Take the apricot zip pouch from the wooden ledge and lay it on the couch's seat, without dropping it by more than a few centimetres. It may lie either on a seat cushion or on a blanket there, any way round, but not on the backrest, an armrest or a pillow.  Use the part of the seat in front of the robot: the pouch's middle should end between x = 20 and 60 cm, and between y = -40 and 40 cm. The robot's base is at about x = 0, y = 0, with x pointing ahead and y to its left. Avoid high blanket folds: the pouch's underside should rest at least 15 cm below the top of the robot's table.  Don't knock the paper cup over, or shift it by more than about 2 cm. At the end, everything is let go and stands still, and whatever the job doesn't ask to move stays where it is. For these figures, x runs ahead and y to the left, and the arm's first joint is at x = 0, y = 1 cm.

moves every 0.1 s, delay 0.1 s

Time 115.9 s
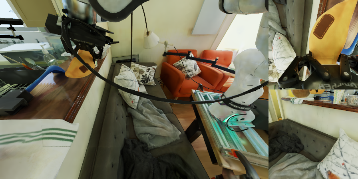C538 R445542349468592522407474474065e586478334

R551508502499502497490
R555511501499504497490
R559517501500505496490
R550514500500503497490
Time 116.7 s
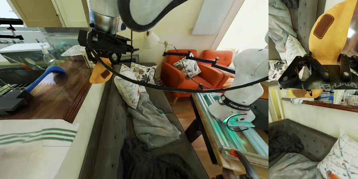C538 R465549351477595523403481482065e598467334

R546520500499503498490
R547522500499504497490
R550526500499505497490
R542520499499503498490
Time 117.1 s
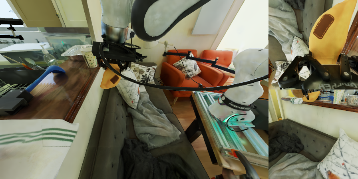C538 R474557352482595524402485486065e603464335

R542522499499503498490
R543524499499503497490
R547528499499504497490
R539522498499503498490
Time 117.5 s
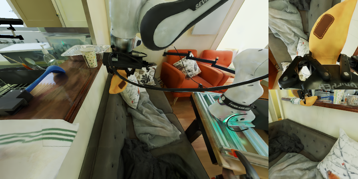C538 R483564352487596525401489491065e605462335

R540524498499503498490
R540526499499504498490
R543530499499505497490
R537523499499503498490
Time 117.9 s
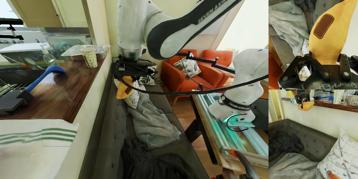C538 R492573353492597525400493496065e606462335

R537525498499503498490
R537527498499504498490
R540532499499505497490
R533525498499503498490
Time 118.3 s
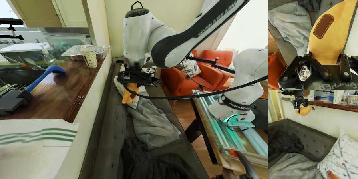C538 R499582353497597525400497500065e607462335

R532528498499503498490
R531531499499504497490
R534538499499504497490
R528532499499503497490
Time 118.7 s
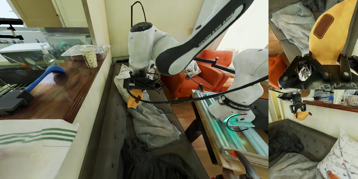C538 R507590354502597525400501505065e606462335

R528534499499503497490
R528536499500504497490
R530540499500505497490
R525532498499504497490
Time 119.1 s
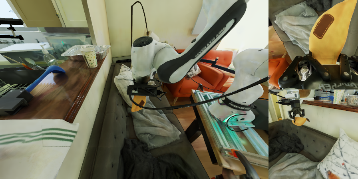C538 R513600354507597524401505509065e603464335

R525535498499504497490
R525536498499504497490
R528541499499505496490
R524533498499504497490
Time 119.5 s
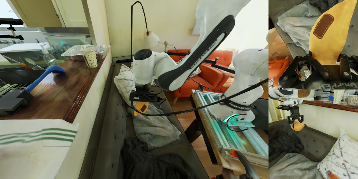C538 R519612355512596524401509514065e598468334

R524536498499504497490
R524537497498505497490
R526542497498506496490
R523534496498505497490
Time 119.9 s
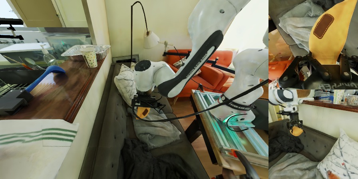C538 R523621355516596524402512518065e593471334

R523536497498505497490
R522538497498506497490
R523542497498506496490
R518534497498505497490
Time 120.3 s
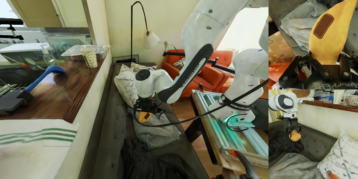C538 R529634356521595523404516522065e587478333

R516537497498504498490
R515539497498503500490
R517544498
R516535498
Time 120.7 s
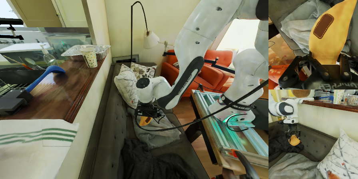C538 R532643355523595522404517524065e582483333

R517537499
R516539499
R516543498
R514535498
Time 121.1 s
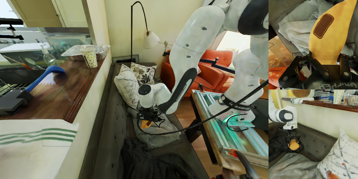C538 R535655356523595522405517524065e577491332

R514537498
R513539499
R513544499
R512535499
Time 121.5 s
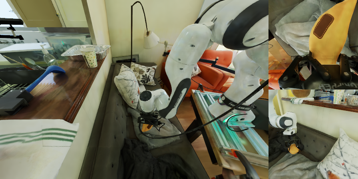C538 R538667356523595521405518524065e572501332

R512538499
R511540499
R511542499
R511535499
